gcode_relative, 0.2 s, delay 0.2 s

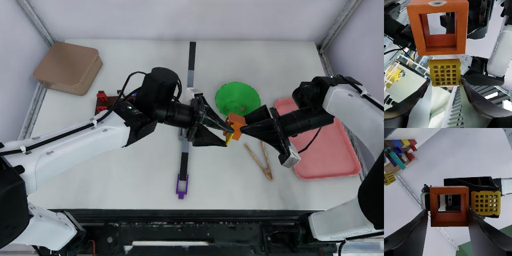R 257 -142 204, -16 88 -44, -83 12 55, 46. L 219 -81 243, -11 -95 -29, 47 -30 83, 35. Camera 1 4 715, 44 -2 -90, 0 -100 2

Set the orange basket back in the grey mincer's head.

T1 G91 G1 X0.0 Y0.0 Z0.0 A0.0 B0.0 C0.0 S31.8
T2 G91 G1 X-0.4 Y0.1 Z0.5 A-0.1 B0.0 C-0.2 S21.9
